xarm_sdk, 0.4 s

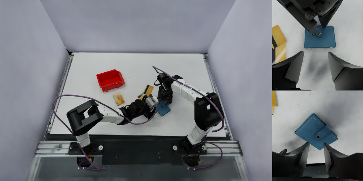R 273 -167 58, 16 -1 -99, -20 -98 -2, 37. L 233 -97 68, 49 -77 -40, -85 -53 -1, 60. Camera -164 9 946, 51 0 -86, 0 -100 0
right.set_servo_cartesian([272.8, -166.6, 58.1, -178.6, -9.2, -11.8])
right.set_gripper_position(329)
left.set_servo_cartesian([233.4, -97.1, 67.9, -178.8, -66.7, -58.8])
left.set_gripper_position(537)

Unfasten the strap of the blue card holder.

right.set_servo_cartesian([278.5, -176.9, 70.6, -180.5, -2.5, -50.3])
right.set_gripper_position(325)
left.set_servo_cartesian([233.0, -93.7, 64.2, -179.3, -66.7, -57.6])
left.set_gripper_position(540)
